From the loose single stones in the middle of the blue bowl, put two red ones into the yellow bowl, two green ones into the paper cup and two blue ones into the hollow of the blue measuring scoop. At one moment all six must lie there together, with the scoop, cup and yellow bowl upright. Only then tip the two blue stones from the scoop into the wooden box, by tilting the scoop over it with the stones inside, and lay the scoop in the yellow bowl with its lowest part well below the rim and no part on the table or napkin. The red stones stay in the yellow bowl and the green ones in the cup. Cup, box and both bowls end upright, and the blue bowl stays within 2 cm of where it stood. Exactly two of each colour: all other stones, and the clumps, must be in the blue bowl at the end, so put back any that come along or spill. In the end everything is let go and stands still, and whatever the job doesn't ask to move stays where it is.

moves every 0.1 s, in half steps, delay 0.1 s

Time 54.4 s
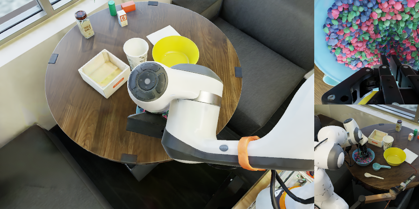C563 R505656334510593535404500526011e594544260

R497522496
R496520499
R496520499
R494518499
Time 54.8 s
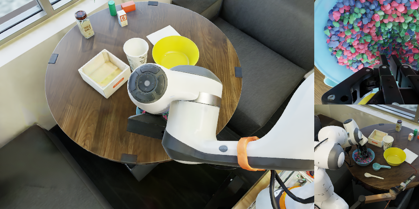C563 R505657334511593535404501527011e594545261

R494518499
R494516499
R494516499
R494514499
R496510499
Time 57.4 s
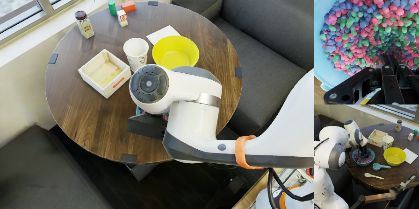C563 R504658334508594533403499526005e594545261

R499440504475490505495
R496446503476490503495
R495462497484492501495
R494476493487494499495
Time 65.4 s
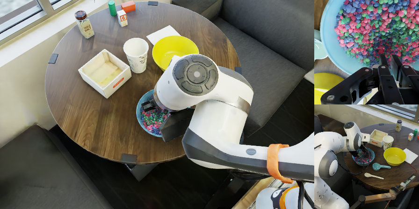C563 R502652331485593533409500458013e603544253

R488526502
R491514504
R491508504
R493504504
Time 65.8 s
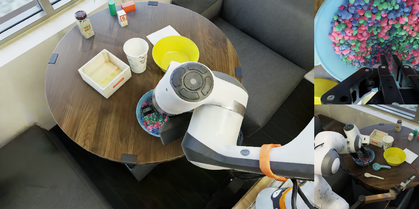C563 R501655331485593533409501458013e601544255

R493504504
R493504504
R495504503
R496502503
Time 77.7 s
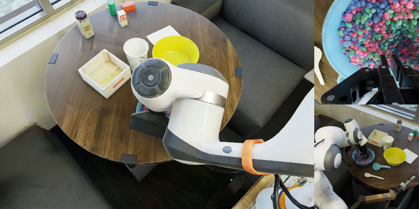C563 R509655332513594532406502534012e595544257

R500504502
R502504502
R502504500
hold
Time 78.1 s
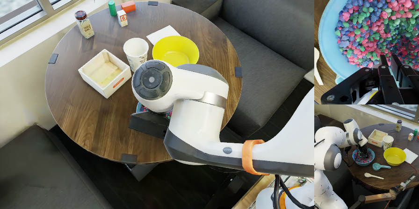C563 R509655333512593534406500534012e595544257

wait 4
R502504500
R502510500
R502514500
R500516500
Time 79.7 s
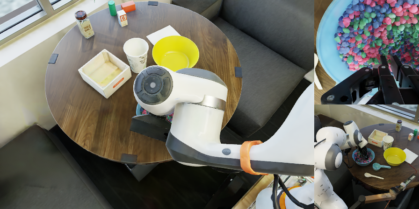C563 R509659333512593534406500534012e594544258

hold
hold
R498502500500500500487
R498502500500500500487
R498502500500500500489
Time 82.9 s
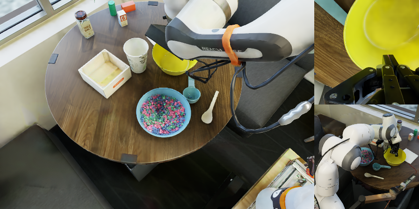C563 R526647387517596523425498566004e589550283

R491576514494502501496
R489564506
R492544502
R496530499
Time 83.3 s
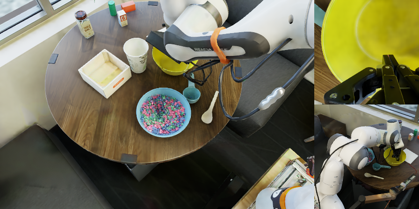C563 R525660391517597519426500568004e586554291

R500514498
R501504496
R501498496
R501494494
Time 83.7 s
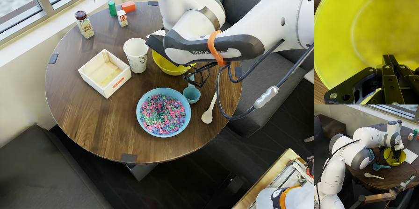C563 R525664391517597518426500568004e585555293

R501494494
R501494494
R503494493
R503494493
R503494493
R503494493
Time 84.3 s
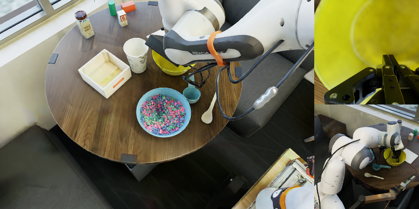C563 R524664391517597519426500568004e585555293

R503496495
R503498495
hold
hold
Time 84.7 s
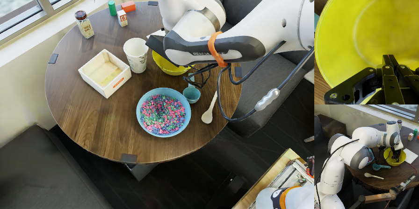C563 R525663390517597519426500567004e585555292

hold
hold
hold
R498500502500500500514
R498500502500500500506
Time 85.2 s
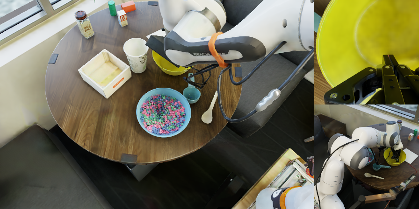C563 R525663390517597519426500568004e585554292

R498500502500500500506
hold
hold
hold
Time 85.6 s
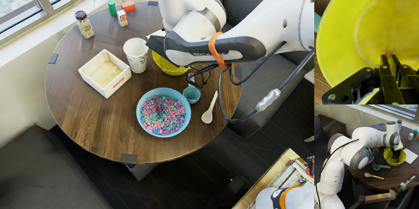C563 R525663390517597519426500568009e585554292

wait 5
R499466496489490506500
R498432492479480515500
R503396475462464522500
R512372459451452529500
R516388429443442528500
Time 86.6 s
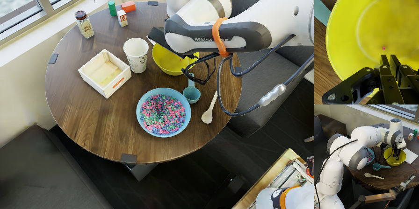C563 R524655389509599510420501561009e587553290

R515416407438436527500
R514454389436434526500
R512480379433434524500
R511502383435440522500
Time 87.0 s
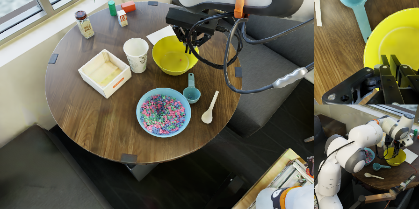C563 R528642376499598482406505534009e591551288

R508514390437444521500
R502536410447458519500
R497550425455468518500
R495554444464480514500
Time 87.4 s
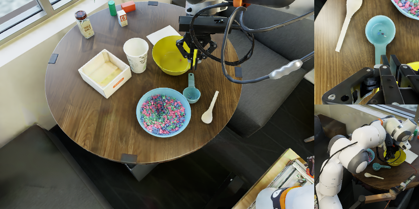C563 R531645360500589455401505509009e591553292

R495552454471488510500
R497542464479494508500
R498530470483496508500
R497514478487496507500
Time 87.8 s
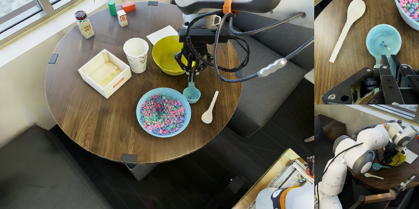C563 R531654355501583445400503503009e589556297

R497502484491498508500
R495496487493498507500
R498494488493498507500
R498494488493498507500
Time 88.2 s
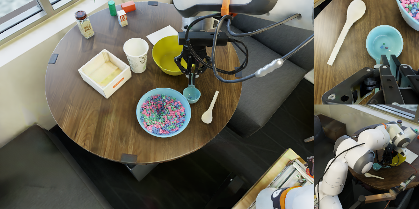C563 R530656354501582443400503503009e589557298

R498494488493498507500
R500494490495498505500
R500496492
R501498494
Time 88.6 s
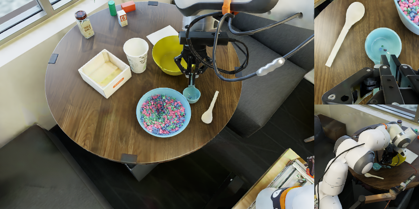C563 R530655353499581442400500502009e590556298

R501498496
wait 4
R501506487
R501512475
R501520463
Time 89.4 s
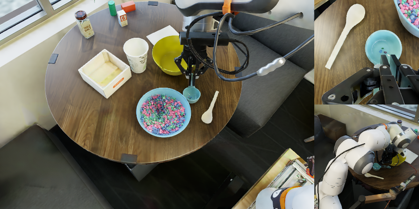C563 R530655352499580441400500501009e590556298

R500526459
R498530462
R499530464
R498528472
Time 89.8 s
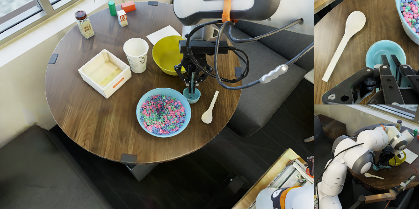C563 R530659345500579439400501501009e590555295

R497524478
R497522486506502501500
R496520493506502501500
R495516497
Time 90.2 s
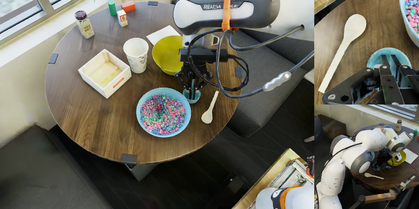C563 R531662342500579439400501502009e590554294

R496514501
R495512503
R495510503
R493510504
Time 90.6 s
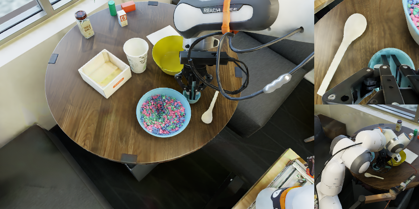C563 R531664342500580439400501502009e590554294

R493510504
R493508504
R493508506
R493508506
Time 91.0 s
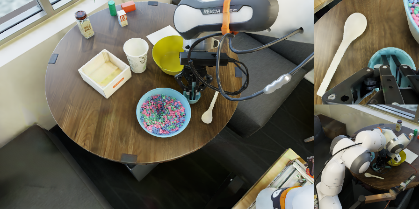C563 R531664341500580439400501502009e590554294

R493506506
R495506503
R496502501
hold
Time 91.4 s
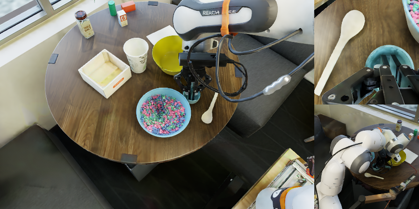C563 R530665342499581441400500502009e590554294

hold
hold
hold
hold
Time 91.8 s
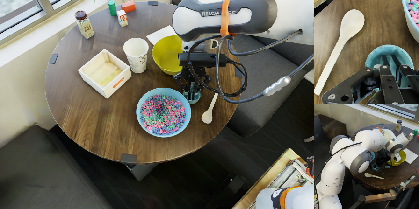C563 R530665342499581441400500502009e590554293

hold
hold
R500500500498500500490
R500500500500500500490
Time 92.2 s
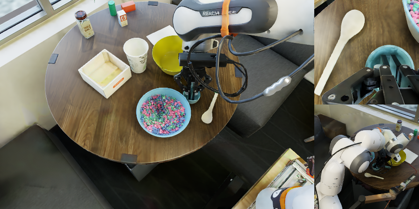C563 R530665342499581441400500502009e590554293

R500500500500500500491
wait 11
R501484504506502499497
R500466508514504499497
R502456510536514495497
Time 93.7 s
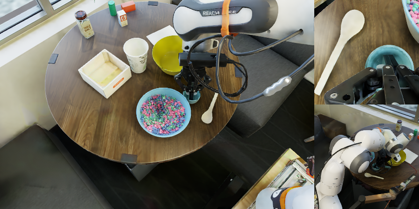C563 R530664342499581442400500502003e590553292

R504450507553522491497
R508452498565528487497
R516454490572530483497
R522462489568528484497
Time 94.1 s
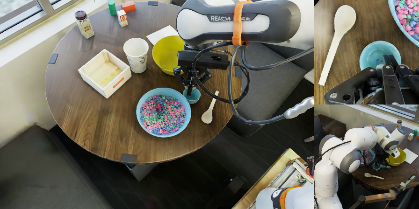C563 R528658346495593463401500512003e593548279

R524470489562526485497
R523478493549522488497
R522486497539518490497
R516492501525512493497
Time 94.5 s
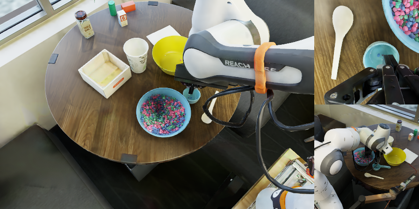C563 R529653344498600494403499524003e597544259

R511498504515508495497
R507502505507506496497
R504502507503504495497
R502502508503504495497
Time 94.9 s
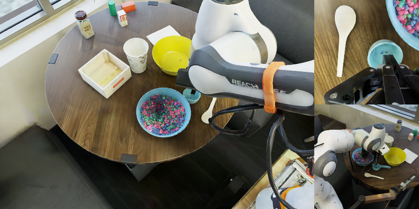C563 R531652344498600499404499526003e599544254

R502502508503502495497
R499502506
R497502505
R497502505
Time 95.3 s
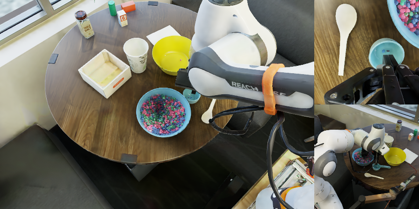C563 R531652344500600500404500527003e599544254

R497502505
R499502504
R499502504
R499500504
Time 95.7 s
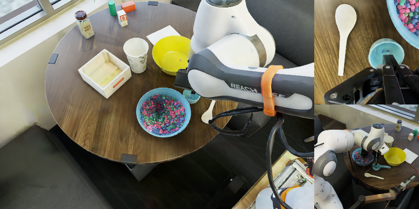C563 R531653344500600500404500527003e599544254

R499498504
R499498504
hold
hold
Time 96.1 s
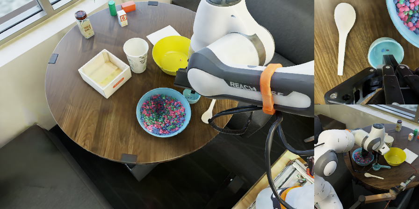C563 R531653345500600500404500528003e598544255

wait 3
R494480493500502500497
R490460490
R457444472500516500497
R429434453498530500497
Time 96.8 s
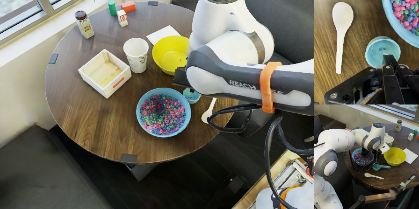C563 R529650345500600501404500529003e598544254

R401448437498544500497
R385468426498552500497
R387496427496552501497
R392518434494548501497
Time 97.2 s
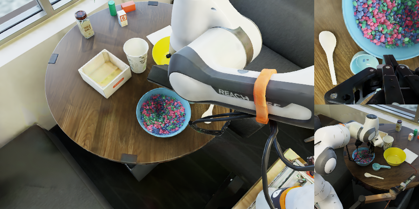C563 R513643337500600503413499549003e596544254

R421544453494538501497
R443562471494528499497
R467568487496518501497
R478566494498510500497
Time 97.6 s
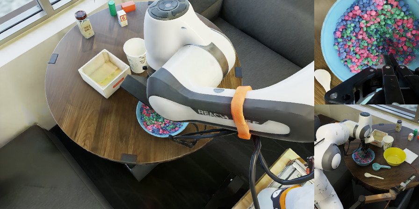C563 R504649331500600501421500562003e593545258

R487554497
R495544495
R496528491
R500516490
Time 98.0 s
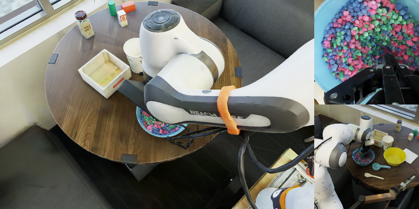C563 R502656332501600499423501564003e591545264

R500510490
R500506490
R500506490
R502506489
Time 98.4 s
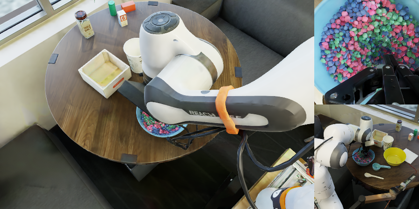C563 R502657331500600499423501564003e590545265

R502506489
R505504493
R506500499
R507496503
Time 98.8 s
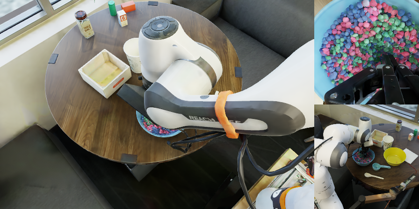C563 R502658330500600500423500564003e590545265

R505494503
R502494502
hold
hold
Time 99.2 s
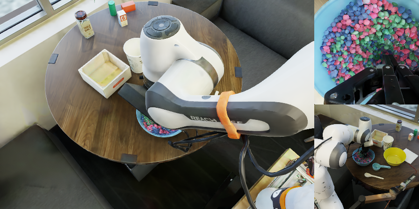C563 R502658330500600501424500565003e591545264

hold
hold
hold
R500502500498500500514
R500502500498500500510
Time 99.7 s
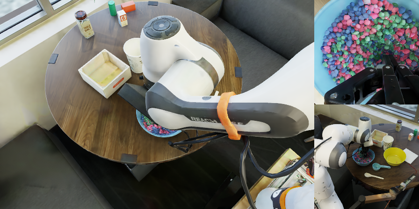C563 R502657330500600501424500564003e591545264

R500502500498500500510
R500500498498500500507
hold
hold
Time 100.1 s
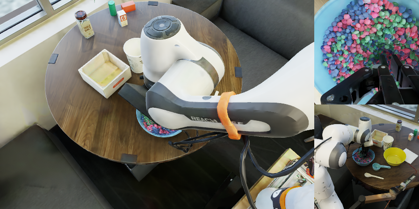C563 R502658330500600501424500565013e591545264

hold
hold
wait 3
R509492496503510495500
R521484492508520490500
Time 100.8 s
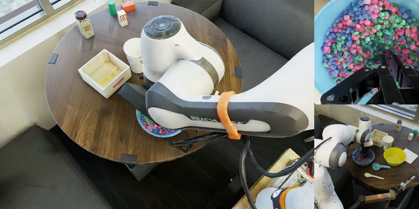C563 R502658330500600500424500565013e591545263

R534482489515534483500
R542478487522544477500
R544484487523546475500
R543490489524546477500
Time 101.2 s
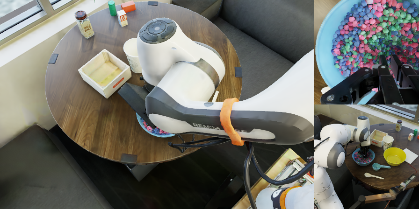C563 R506656328508600503435503576013e591545261

R538496494520540479500
R535500499519536482500
R527500503515528485500
R522500506514522489500
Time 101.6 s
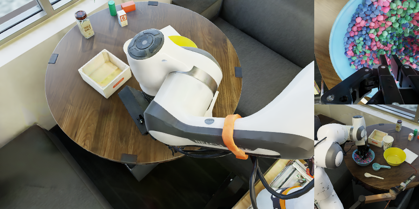C563 R511656326518598508451503587013e592545259

R514500507511514492500
R508498511509510494500
R506498511507506496500
R502498512505504497500
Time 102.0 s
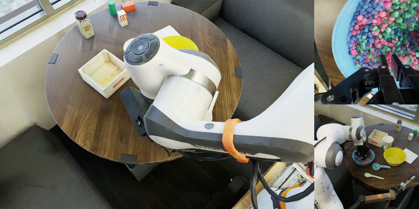C563 R513656325522597509456502590013e591545259

R502498512505504497500
R502498512505504497500
R500498510
R499498506
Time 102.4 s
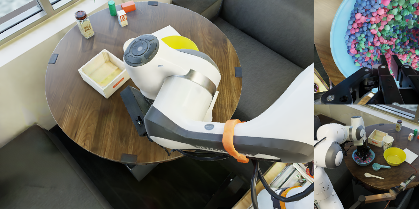C563 R513656326523597510458501591013e591545259

R497500505
R496500503
R496500501
hold
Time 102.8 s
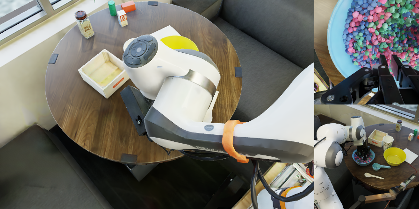C563 R514656326524597511458500591013e591545259

hold
hold
hold
hold
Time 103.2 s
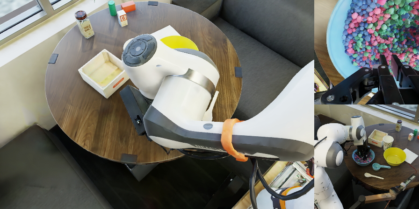C563 R513656326524597511458500591013e591545260

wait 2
R500504500
R500510500
R500514500
R500518500
R500516500
R498514500
R498512502
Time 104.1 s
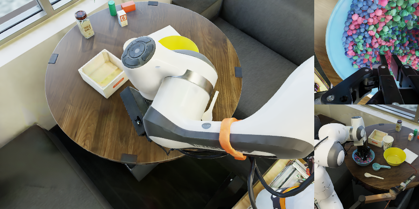C563 R513657326525596510458501591013e590545261

R498512502
R496510503
R496510503
R496508503
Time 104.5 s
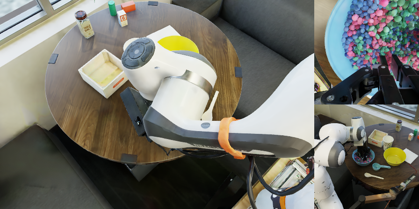C563 R514658326525596510458502591013e590545262

R496508503
R496506503
R496506503
R498506500
R500506500
